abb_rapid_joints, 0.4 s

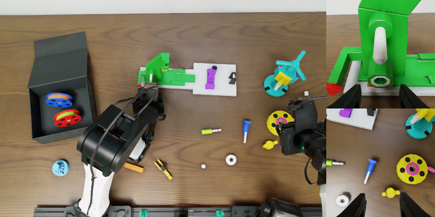R joints -16 52 50 -56 -16 -22, 234 -270 212, 56 11 -82, 19 -98 0, 33. L joints -30 123 32 74 -24 -7, 414 95 54, 96 -7 -28, -8 -100 0, 36. Camera 42 40 915, 33 2 -94, 0 -100 -2
T_ROB_R: MoveAbsJ [-15.8,52.1,50.3,-56.3,-15.9,-22.2], vmax, fine, tool0;
T_ROB_R: g_MoveTo 33.0;
T_ROB_L: MoveAbsJ [-30.4,123.5,31.6,74.1,-24.3,-7.2], vmax, fine, tool0;
T_ROB_L: g_MoveTo 36.4;

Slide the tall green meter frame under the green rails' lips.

T_ROB_R: g_MoveTo 33.5;
T_ROB_L: MoveAbsJ [-37.5,104.9,19.0,66.7,-28.7,-9.5], vmax, fine, tool0;
T_ROB_L: g_MoveTo 36.8;
